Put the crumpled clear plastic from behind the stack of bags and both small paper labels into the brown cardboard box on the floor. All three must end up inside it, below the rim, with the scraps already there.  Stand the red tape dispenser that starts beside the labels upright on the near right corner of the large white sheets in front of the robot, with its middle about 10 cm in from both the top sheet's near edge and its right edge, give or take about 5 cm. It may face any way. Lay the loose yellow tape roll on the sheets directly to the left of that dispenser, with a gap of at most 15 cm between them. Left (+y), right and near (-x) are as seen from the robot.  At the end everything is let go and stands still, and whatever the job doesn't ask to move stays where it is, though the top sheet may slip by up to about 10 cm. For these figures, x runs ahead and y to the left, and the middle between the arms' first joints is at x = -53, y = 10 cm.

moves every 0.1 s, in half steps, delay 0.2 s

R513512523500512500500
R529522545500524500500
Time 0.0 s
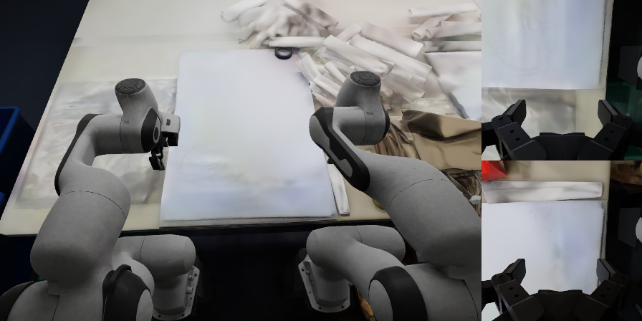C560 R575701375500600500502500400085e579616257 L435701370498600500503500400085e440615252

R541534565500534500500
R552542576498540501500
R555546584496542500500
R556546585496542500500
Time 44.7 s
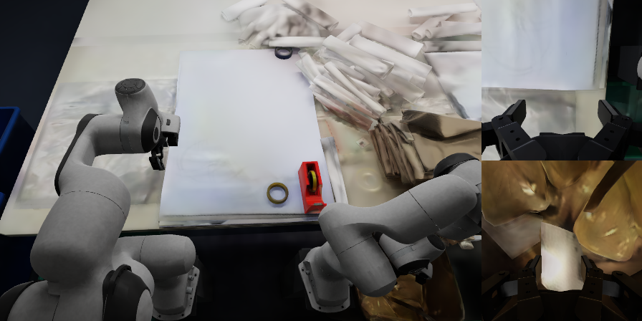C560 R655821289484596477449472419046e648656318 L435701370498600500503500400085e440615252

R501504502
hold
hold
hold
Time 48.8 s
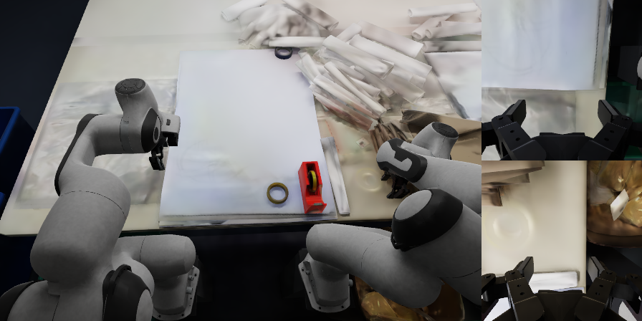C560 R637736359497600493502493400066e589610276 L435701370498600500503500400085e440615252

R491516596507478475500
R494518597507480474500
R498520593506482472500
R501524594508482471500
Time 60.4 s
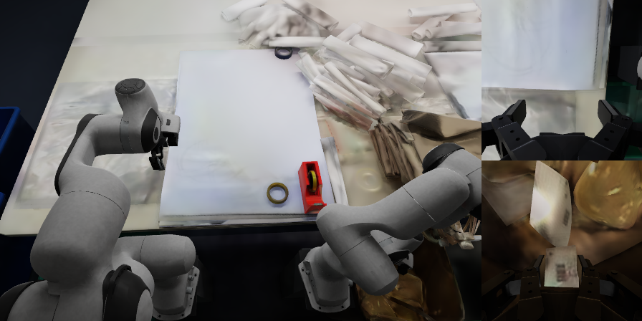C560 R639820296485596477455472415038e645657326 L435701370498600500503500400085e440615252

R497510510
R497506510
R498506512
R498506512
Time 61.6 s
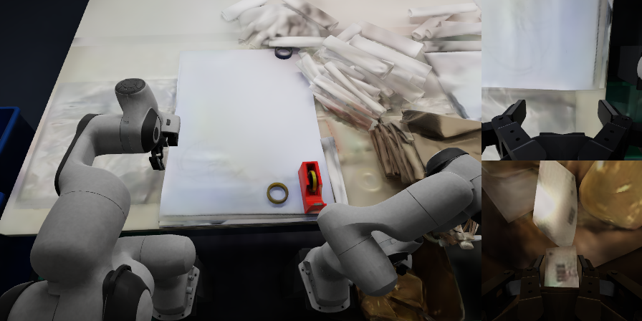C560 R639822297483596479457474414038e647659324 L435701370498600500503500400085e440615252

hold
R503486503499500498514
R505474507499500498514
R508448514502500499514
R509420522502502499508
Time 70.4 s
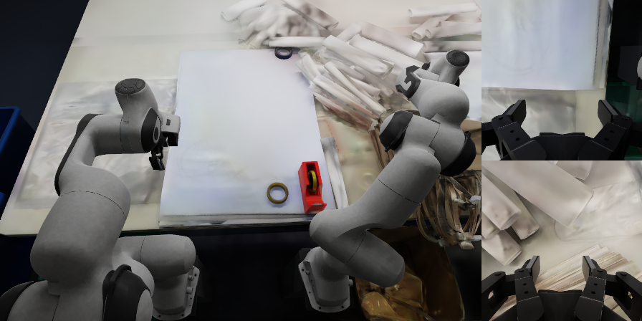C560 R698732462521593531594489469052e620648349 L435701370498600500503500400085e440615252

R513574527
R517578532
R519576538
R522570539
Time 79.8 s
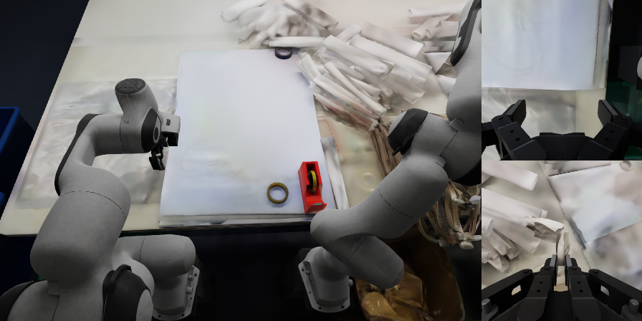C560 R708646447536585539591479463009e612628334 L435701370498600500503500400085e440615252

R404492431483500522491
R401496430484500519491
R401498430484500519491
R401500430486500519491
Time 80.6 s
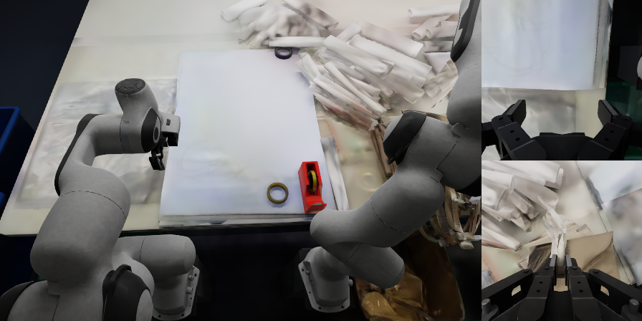C560 R686645428522595522592487463009e601617322 L435701370498600500503500400085e440615252

R395514430488500518491
R395514432488498518491
R395514432486498519491
R396514434487498520491
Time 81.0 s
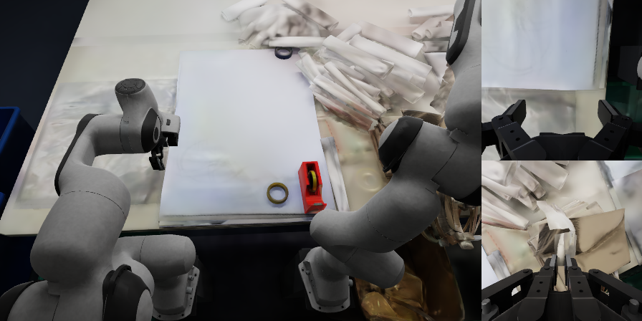C560 R675647418516598514592490462009e596613316 L435701370498600500503500400085e440615252

R402512438488500520491
R422508456493498516491
R431506463494498513491
R435504468496498512491
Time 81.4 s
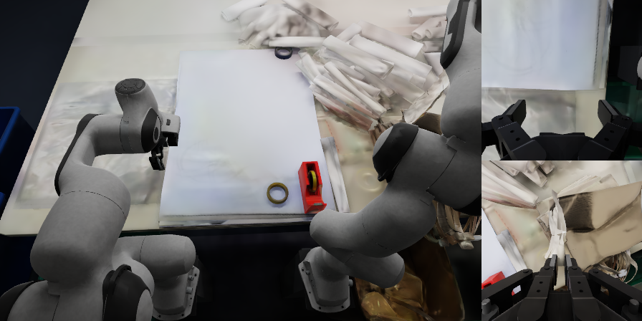C560 R664650409509599506592494462009e591611311 L435701370498600500503500400085e440615252

R439504471496498510491
R443500475497498510491
R449498480497498510491
R453498484499496509491
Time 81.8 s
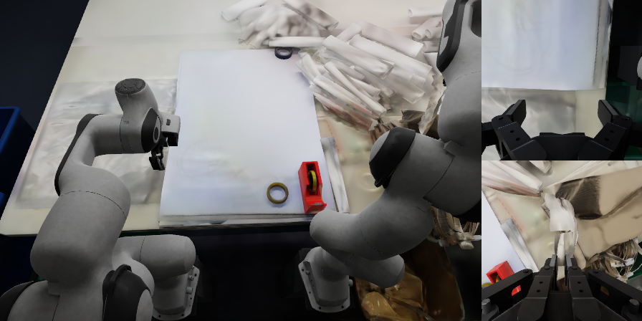C560 R659651405506600502592496461009e588610308 L435701370498600500503500400085e440615252

R456496487499496509491
R459496488501496508491
R459496488501496508491
R459496488501496508491
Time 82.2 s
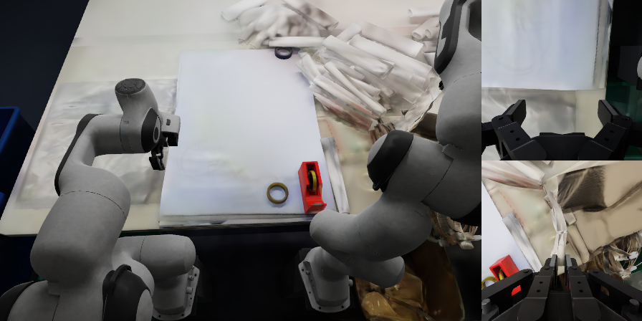C560 R656652402504600500592497461009e587609306 L435701370498600500503500400085e440615252

R465494493501496508491
R469494497502496506491
R472492500502496506491
R473492502502496506491
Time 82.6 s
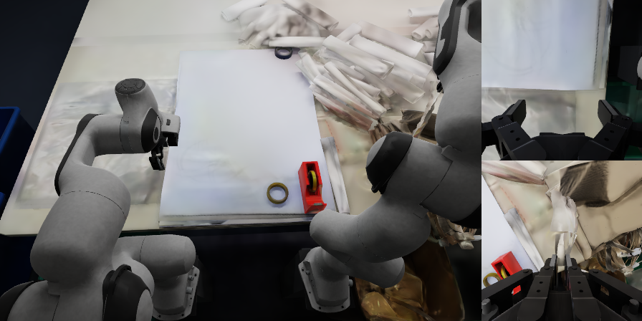C560 R654652401502600499592497461009e586609305 L435701370498600500503500400085e440615252

R475492501502496506491
R475492503504496505491
R479492502
R487494499
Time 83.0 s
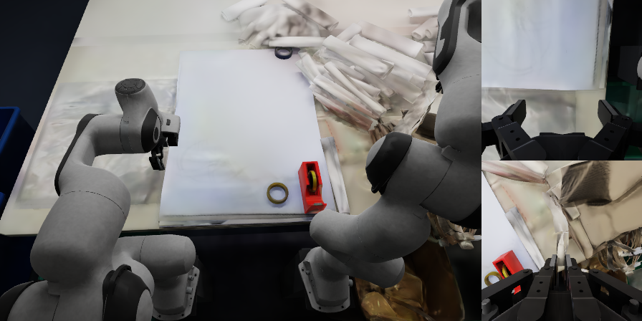C560 R653652401501600499592499461009e586609305 L435701370498600500503500400085e440615252

R493498499
R499500498
R504502499
R504502500
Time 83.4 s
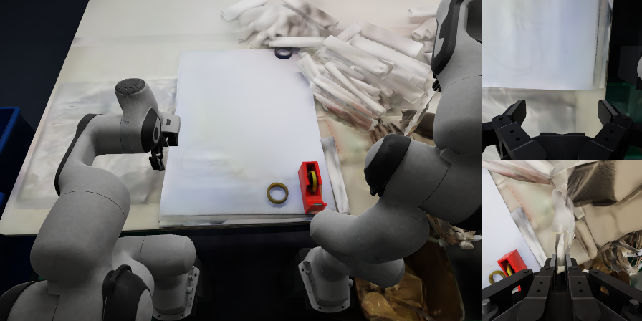C560 R650651401500600500592500462009e585609304 L435701370498600500503500400085e440615252

R504502500
R504500500
R503500503
hold
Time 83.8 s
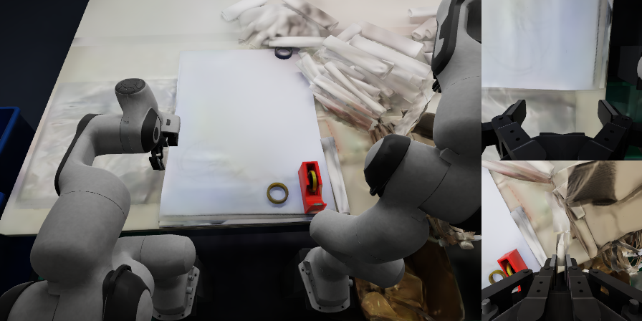C560 R650651401500600500592500462009e585609304 L435701370498600500503500400085e440615252

hold
hold
hold
hold
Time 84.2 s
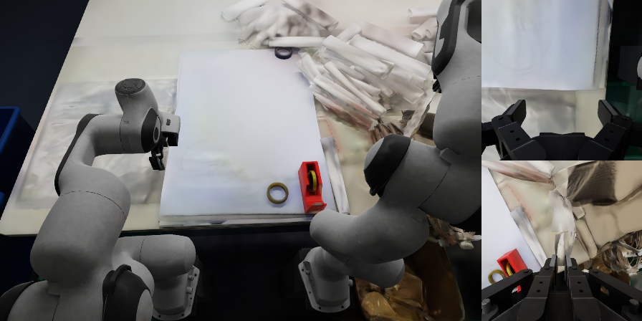C560 R650651401500600500593500462009e585609304 L435701370498600500503500400085e440615252

hold
hold
hold
hold
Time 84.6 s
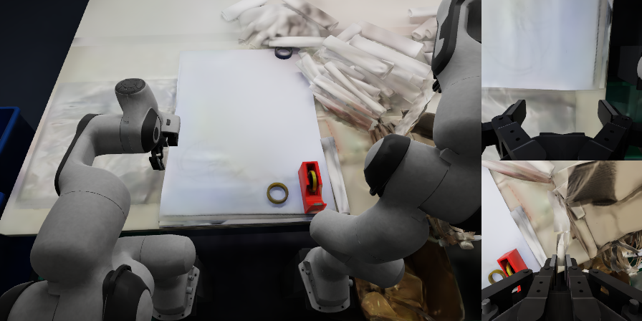C560 R650651401500600500593500462009e585609304 L435701370498600500503500400085e440615252

hold
hold
hold
hold
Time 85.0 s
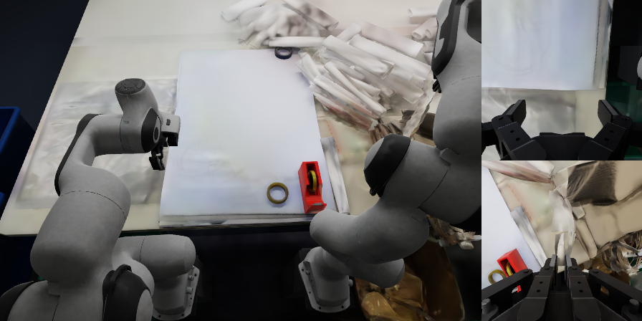C560 R650651401500600500593500462009e585609304 L435701370498600500503500400085e440615252

hold
hold
hold
hold
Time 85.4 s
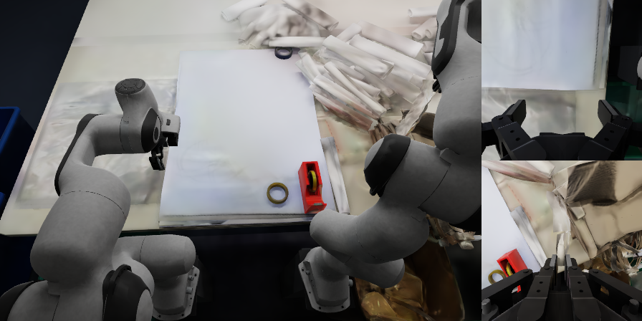C560 R651652401500600500593500462009e585609304 L435701370498600500503500400085e440615252

hold
hold
hold
hold
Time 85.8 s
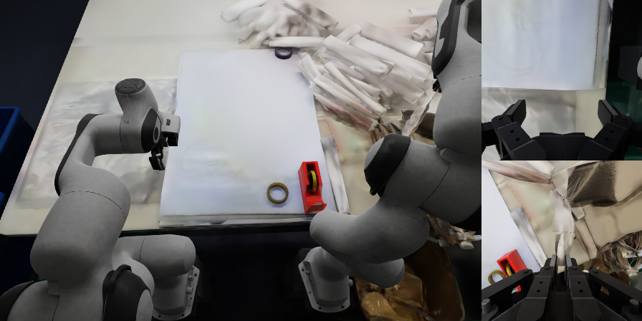C560 R651651401500600501593500462009e585609304 L435701370498600500503500400085e440615252

hold
hold
hold
hold
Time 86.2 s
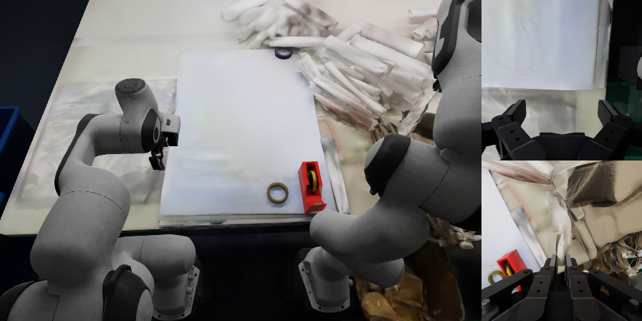C560 R651651401500600501593500462009e585609304 L435701370498600500503500400085e440615252

hold
hold
hold
hold
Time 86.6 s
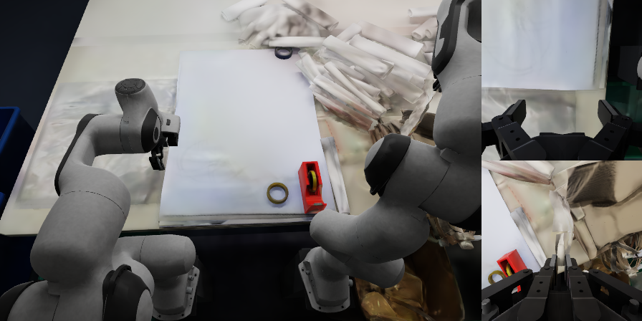C560 R651651401500600501593500462009e585609304 L435701370498600500503500400085e440615252

hold
hold
hold
hold
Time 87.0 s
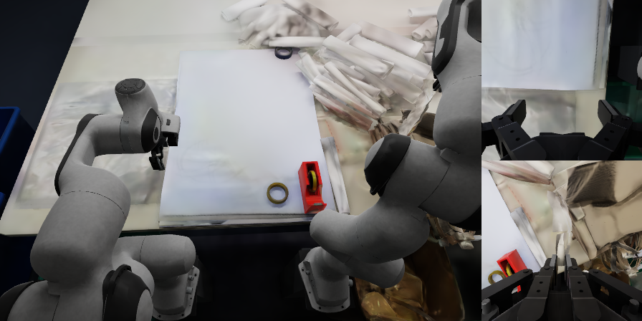C560 R651651401500600501593500462009e585609304 L435701370498600500503500400085e440615252

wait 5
R503512471498502501491
R506526444497502503491
R507536420496502506491
R505544399496500506491
R499546390499500507491
R495544390499500507491
R493546391
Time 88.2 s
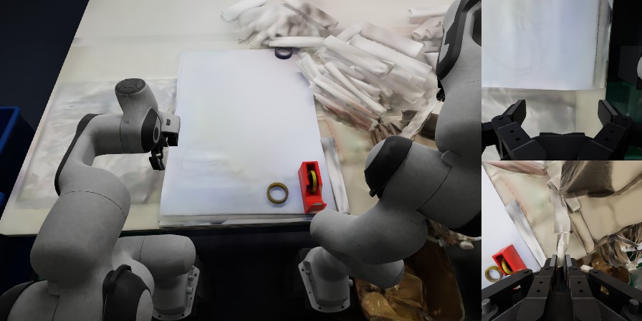C560 R654656391497600497592502461009e583608300 L435701370498600500503500400085e440615252

R492546393501500504491
R493548397501500504491
R493550397501500504491
R496552398501500504491
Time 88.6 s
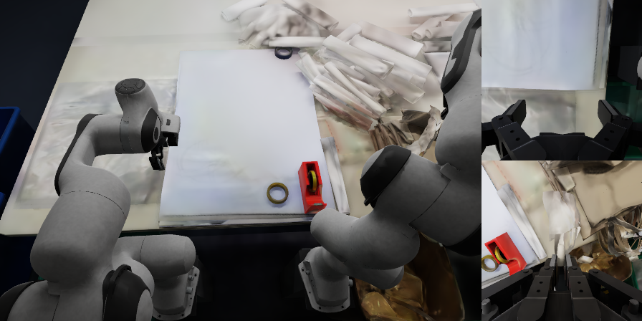C560 R655662377493600495591504460009e579608294 L435701370498600500503500400085e440615252

R499552399
R500554399501500502491
R500554397
R500554399500500500491
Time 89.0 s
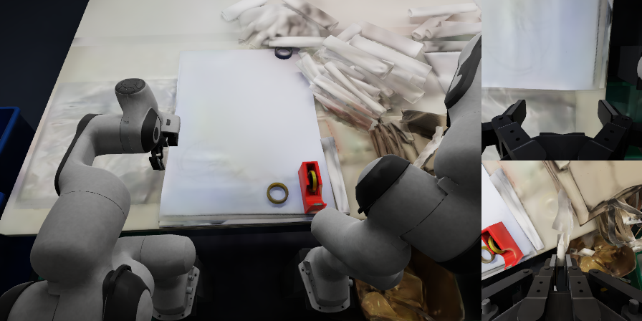C560 R656668365489599494591508458009e575608288 L435701370498600500503500400085e440615252

R502554398498500501491
R502556398
R503556400498498501491
R504558402e470512447
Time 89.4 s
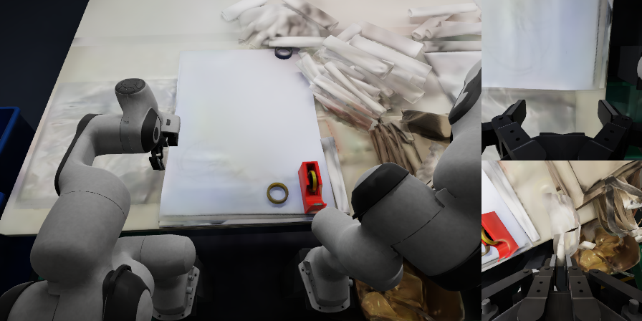C560 R658675351485599493590510457009e572608284 L435701370498600500503500400085e440615252

R504558402e470512445
R503558406501498497491
R500560409
R499560412504498494491
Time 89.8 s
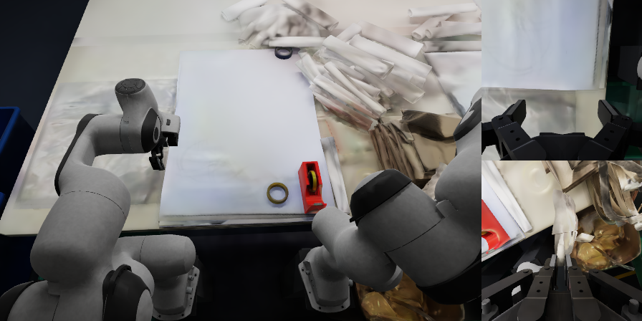C560 R660682338483598492589512456009e570609280 L435701370498600500503500400085e440615252

R501562411506498493491
R500562409506498493491
R502564409508498493491
R501564411508498493491
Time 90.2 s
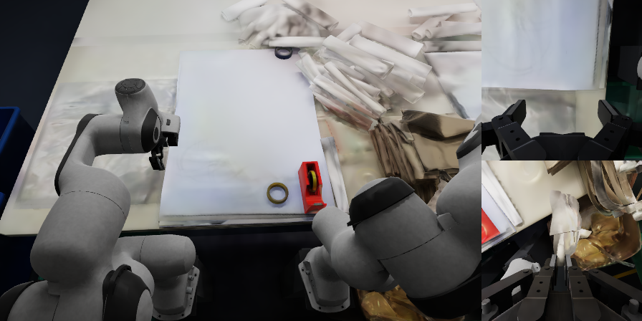C560 R662690326483598493588512455009e568610276 L435701370498600500503500400085e440615252

R503566415506498493491
R501566416506498493491
R502566419506496493491
R503568421506496493491
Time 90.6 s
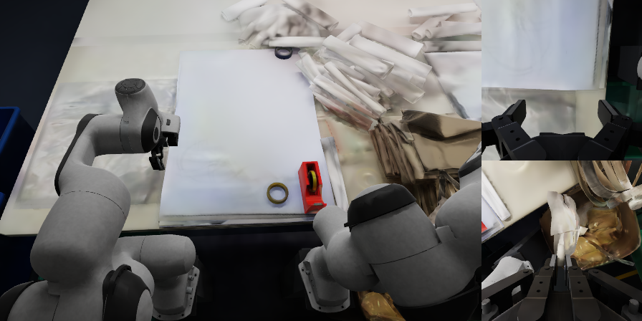C560 R664698313483598495588513454009e566611274 L435701370498600500503500400085e440615252

R506568422506496493491
R505568427506498493491
R509572430506498493491e497506477
R514578432504498494491e509504484
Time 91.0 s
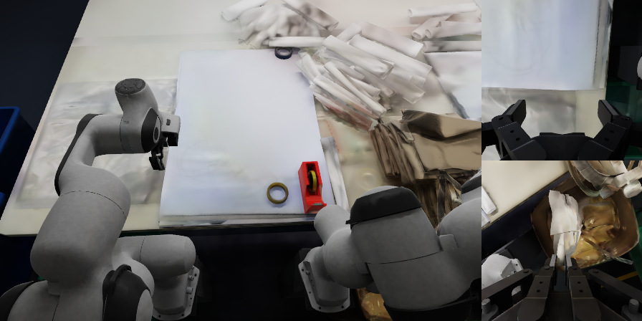C560 R667707302485599498588513454009e565611272 L435701370498600500503500400085e440615252

R517580435504498494491
R521584440502496495491
R525588445
R527588448501496497491
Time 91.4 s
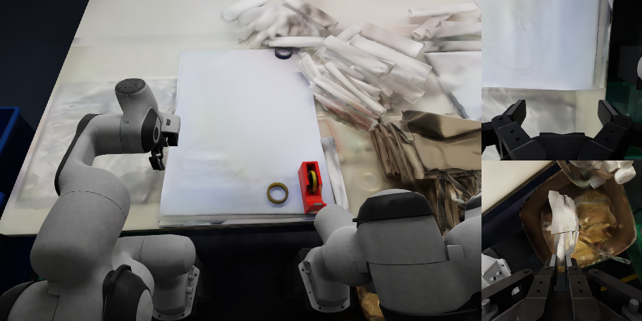C560 R670716292487599501587512452009e568611271 L435701370498600500503500400085e440615252

R530590451
R533592454
R536592462
R539594469
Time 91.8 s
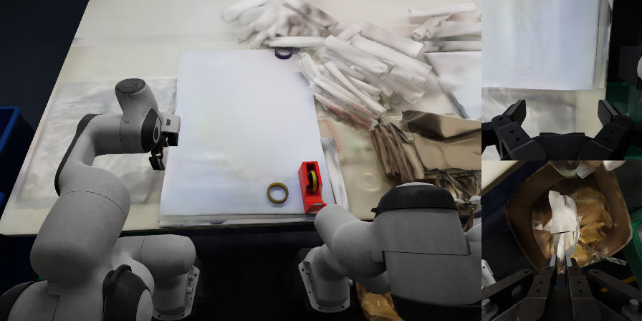C560 R674728283488599502587511453009e576610275 L435701370498600500503500400085e440615252

R545594471497496499491
R550592469496496500491
R555592470494496500491
R557592471494496500491
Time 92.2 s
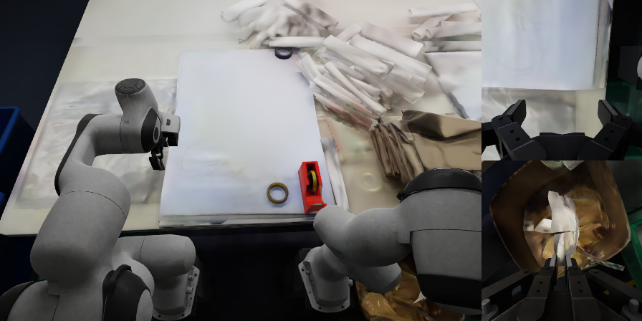C560 R679740279489599504587511453009e589610283 L435701370498600500503500400085e440615252

R559592470491496499491
R557596471491496499491
R554598472489494500491
R550600474492494501491
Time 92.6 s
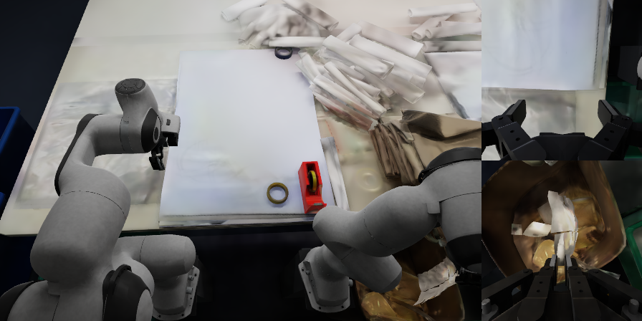C560 R686752276490599504587511452009e605613295 L435701370498600500503500400085e440615252

R517598478491496504491
R489596483491496504491
R470584490493496503491
R447566502494496502491
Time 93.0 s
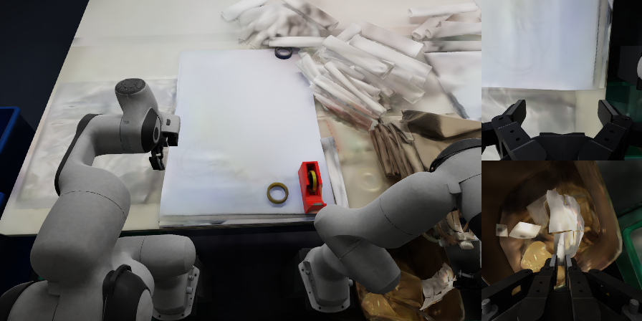C560 R690765274488599500588510453009e619620305 L435701370498600500503500400085e440615252

R428552507494498502491
R415540513
R405536516496498501491
R402536520496498501491
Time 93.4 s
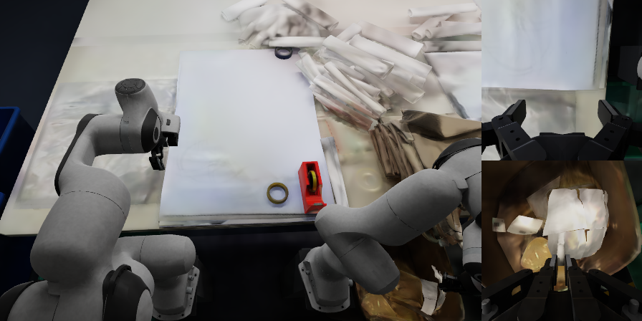C560 R682775274485599497588512453009e624624308 L435701370498600500503500400085e440615252

R404536523496498501491
R408542524496498501491
R410546523496496501491
R414552517496496501491
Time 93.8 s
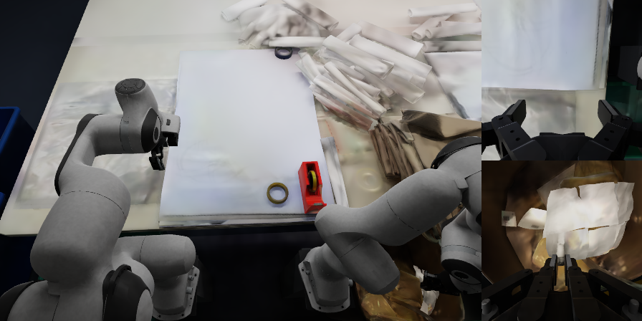C560 R669782276483598495587513452009e625625310 L435701370498600500503500400085e440615252

R420560510
R424568504496496501491
R430570502
R437578499
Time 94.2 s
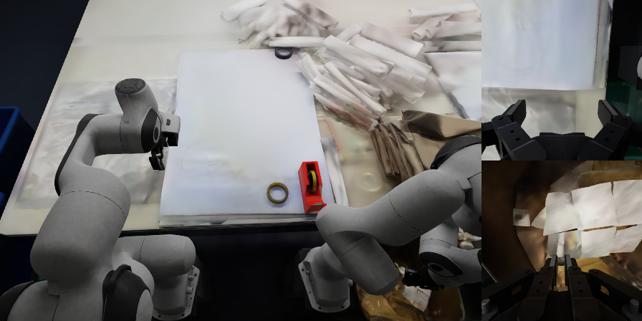C560 R658790280481598494587514453009e629628310 L435701370498600500503500400085e440615252

R444582499
R450580498
R464562497
R477556496
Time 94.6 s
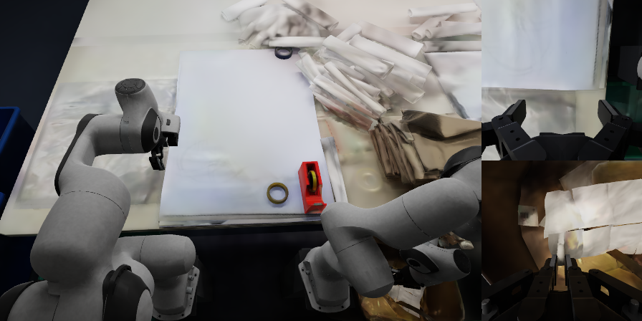C560 R649801282481598493587514453009e637635306 L435701370498600500503500400085e440615252

R488550496
R492546497
R492540497
R493536494
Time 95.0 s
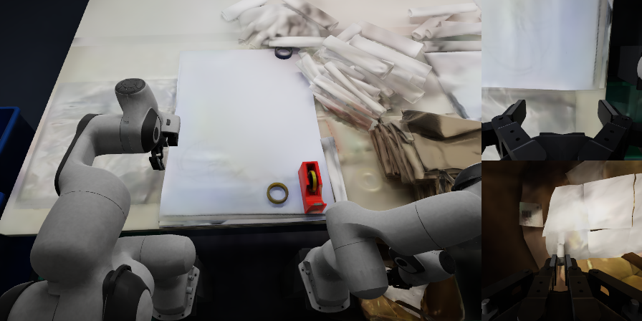C560 R645809282480598493587514453009e644643301 L435701370498600500503500400085e440615252

R496530495
R496526495
R498522494
R496522495
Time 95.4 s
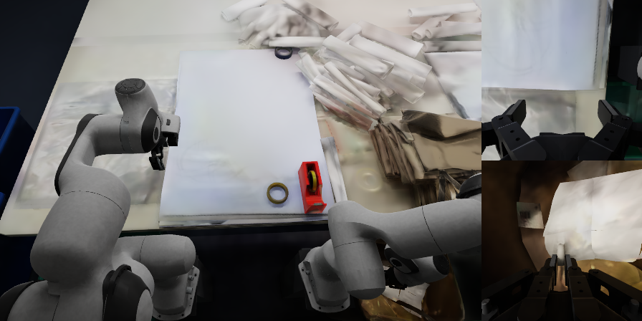C560 R643813282480598494587514453009e648648298 L435701370498600500503500400085e440615252

R498520494
R498514494
R500510494
R501506493
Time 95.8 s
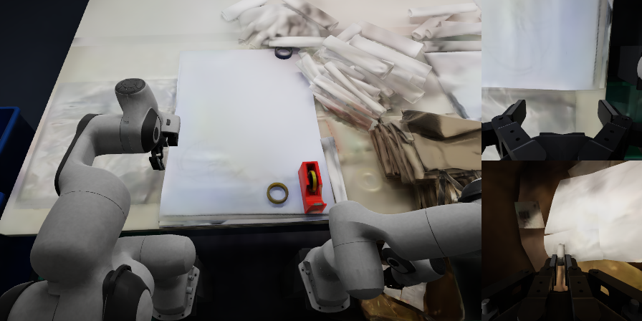C560 R643816283480598493587514452009e650650296 L435701370498600500503500400085e440615252

R504502494
R504500494
R502500495
R500500496
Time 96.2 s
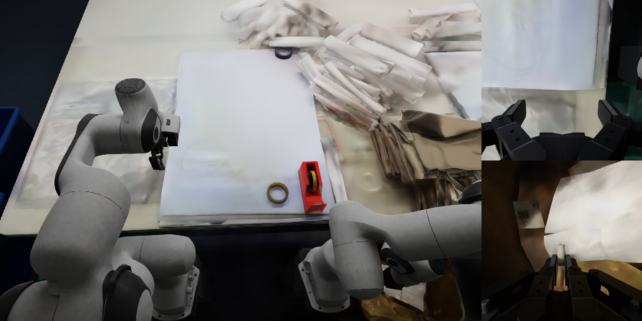C560 R643816282480598493587514452009e650652296 L435701370498600500503500400085e440615252

R499500496
hold
hold
hold
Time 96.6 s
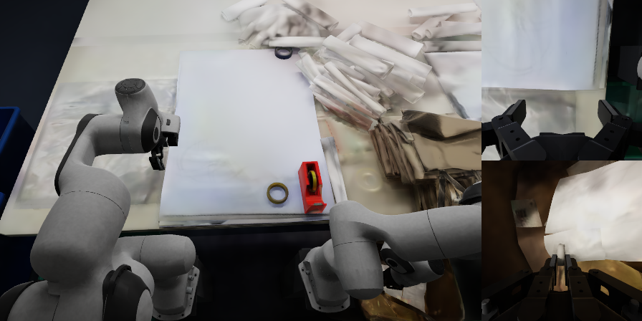C560 R643816282481598493588513454009e650652295 L435701370498600500503500400085e440615252

hold
hold
hold
hold
hold
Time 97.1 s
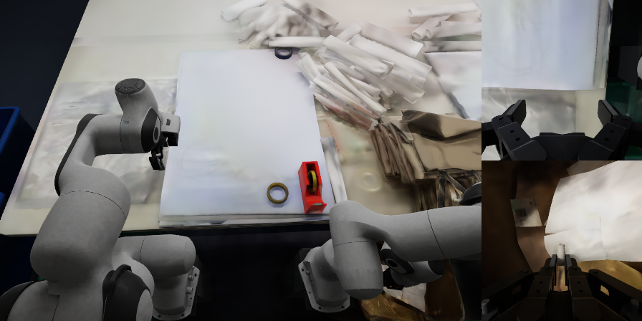C560 R643817282481598493588513454009e650652295 L435701370498600500503500400085e440615252

hold
hold
hold
hold
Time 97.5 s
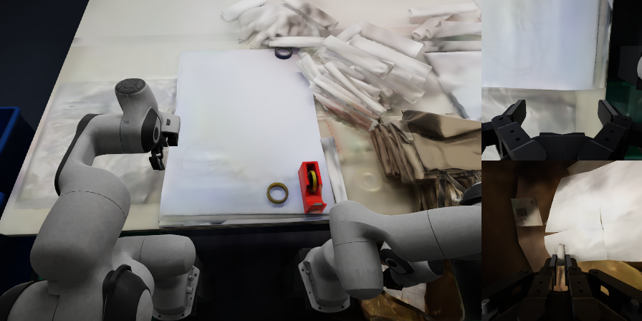C560 R643816282481598493588513454009e650652295 L435701370498600500503500400085e440615252

hold
R503490501500502500540
R504482500500502500540
R507466501500502500539
R509448501500502500531
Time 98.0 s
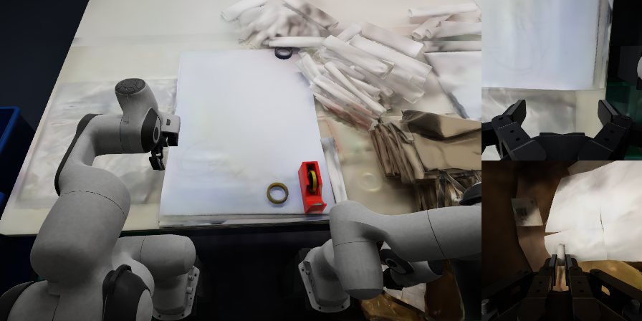C560 R643816282481598493588513454019e650651295 L435701370498600500503500400085e440615252

R513418501500502500522
R515392505501502502513
R519360510
R522340517
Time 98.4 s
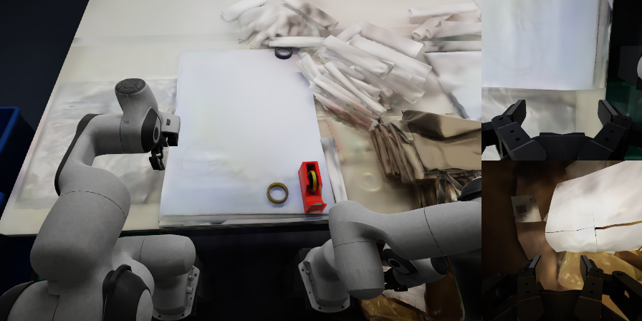C560 R645810280482598491588512455050e644644300 L435701370498600500503500400085e440615252

R520326524
R514322531506506500500
R500370532509506501500
R488418535509508501500e394426471
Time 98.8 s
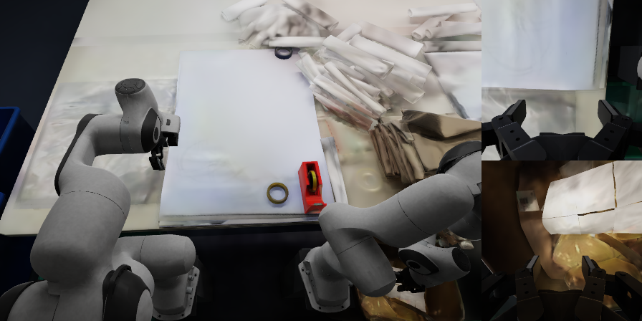C560 R651789278482598488589511456050e628628310 L435701370498600500503500400085e440615252

R482458531510508503500
R487480520507506501500
R492488512505506502500
R497490510
